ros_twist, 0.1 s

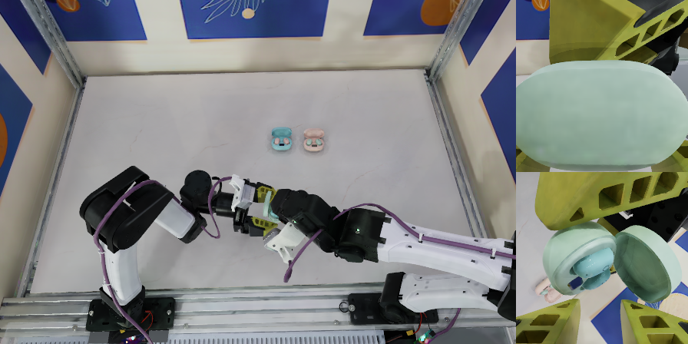R 202 -54 182, 69 40 -60, 15 74 66, 27. L 193 -36 138, -19 -98 -1, -98 19 1, 58. Camera -179 -1 959, 51 0 -86, -2 -100 -2

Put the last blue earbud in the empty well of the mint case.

right_twist: {linear: {x: -0.013, y: -0.061, z: 0.069}, angular: {x: 0.25, y: 0.26, z: -0.14}}
right_gripper: {position: 0.025}
left_twist: {linear: {x: 0.000, y: 0.000, z: 0.000}, angular: {x: 0.00, y: 0.00, z: 0.00}}
left_gripper: {position: 0.047}
